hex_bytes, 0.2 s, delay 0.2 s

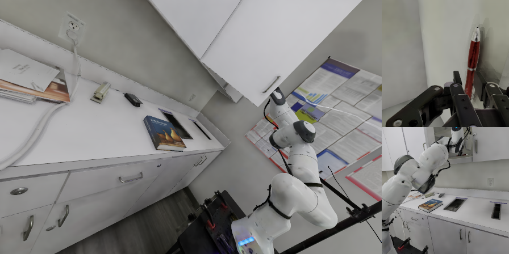R 163 -218 1048, -81 43 40, 31 90 -31, 23. Camera 356, 22 29 93, 80 -60 0

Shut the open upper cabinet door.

7FC803801800800800BF3
